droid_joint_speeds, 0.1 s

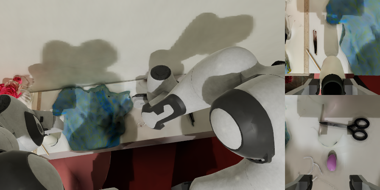R joints -8 11 25 -152 -13 161 78, 393 -69 84, -1 0 -100, -7 -100 0, 48. L joints 11 -10 22 -162 8 153 70, 313 406 148, 0 1 -100, 1 -100 -1, 30. Camera 27 43 947, 45 -6 -89, -14 -99 0

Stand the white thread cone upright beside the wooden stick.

[0.00, 0.00, 0.00, 0.00, 0.00, 0.00, 0.00, 0.38, -0.04, 0.16, 0.00, 0.00, -0.12, 0.16, 0.08, 0.68]
